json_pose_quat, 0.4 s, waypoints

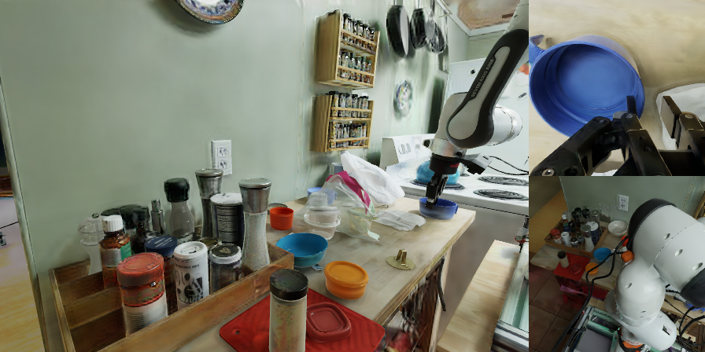R 303 -184 56, 16 -9 -98, -2 100 -10, 29. Camera 63 758 303, 74 -65 -19, -66 -75 1
{"arm": {"position": [0.303, -0.184, 0.056], "rotation": [0.079, -0.016, 0.996, -0.047], "gripper": 0.029}}

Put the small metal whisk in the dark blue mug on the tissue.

{"arm": {"position": [0.339, -0.174, 0.106], "rotation": [0.063, -0.090, 0.993, -0.040], "gripper": 0.020}}
